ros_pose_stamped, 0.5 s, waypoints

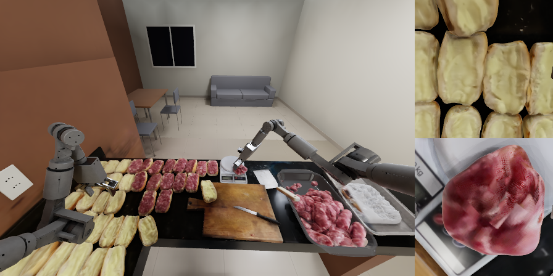R 678 -196 90, 24 24 -94, 71 -70 0, 80. L 428 442 159, 3 2 -100, 1 -100 -2, 81. Base. Camera 54 1 695, 83 -1 -55, -1 -100 0
right_pose: {position: {x: 0.6777, y: -0.1964, z: 0.0897}, orientation: {x: -0.908, y: -0.382, z: -0.158, w: 0.065}}
right_gripper: {position: 0.0803}
left_pose: {position: {x: 0.4280, y: 0.4416, z: 0.1586}, orientation: {x: -1.000, y: -0.007, z: -0.015, w: 0.011}}
left_gripper: {position: 0.0806}
base: {forward: 0.0000, left: 0.0000, turn_left: 0.000}

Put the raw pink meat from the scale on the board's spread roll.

right_pose: {position: {x: 0.6825, y: -0.1975, z: 0.0848}, orientation: {x: -0.907, y: -0.386, z: -0.157, w: 0.064}}
left_pose: {position: {x: 0.4280, y: 0.4416, z: 0.1585}, orientation: {x: -1.000, y: -0.007, z: -0.015, w: 0.011}}
